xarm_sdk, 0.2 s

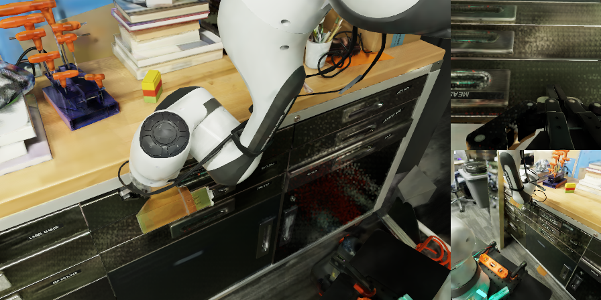R 597 122 253, 53 -12 -84, 22 98 0, 0. Camera 72 370 842, 56 -52 -64, -69 -73 0
arm.set_servo_cartesian([596.6, 121.6, 253.2, 179.8, 32.7, 167.2])
arm.set_gripper_position(0)

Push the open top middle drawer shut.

arm.set_servo_cartesian([606.2, 119.8, 252.3, 180.0, 32.8, 166.8])
arm.set_gripper_position(2)
